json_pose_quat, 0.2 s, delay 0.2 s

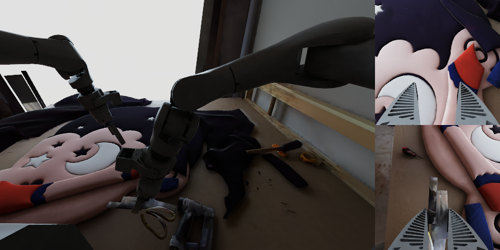R 68 182 107, 5 39 -92, 100 -5 4, 47. L 357 350 162, 16 -17 -97, -73 -69 0, 97. Base. Camera -230 23 570, 86 0 -50, 0 -100 0
{"right": {"position": [0.068, 0.182, 0.107], "rotation": [0.127, -0.706, -0.678, -0.159], "gripper": 0.047}, "left": {"position": [0.357, 0.350, 0.162], "rotation": [0.046, 0.912, -0.392, 0.108], "gripper": 0.097}, "base": [0.000, 0.000, 0.000]}

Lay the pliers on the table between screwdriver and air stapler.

{"right": {"position": [0.021, 0.264, 0.059], "rotation": [0.129, -0.680, -0.705, -0.156], "gripper": 0.001}, "left": {"gripper": 0.098}}
